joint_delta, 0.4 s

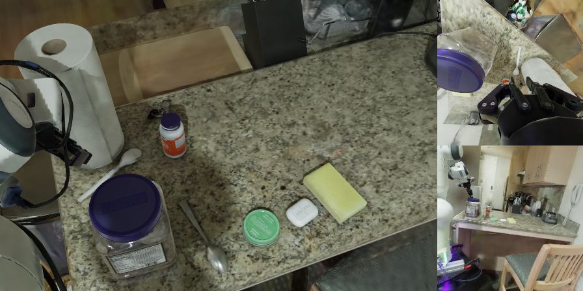R joints -4 -2 53 -115 -23 123 74, 436 409 163, 38 -10 -92, 25 97 0, 36. Camera 146 -3 784, 53 25 -81, 41 -91 -1

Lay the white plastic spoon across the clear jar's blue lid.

R503519503496476510522499
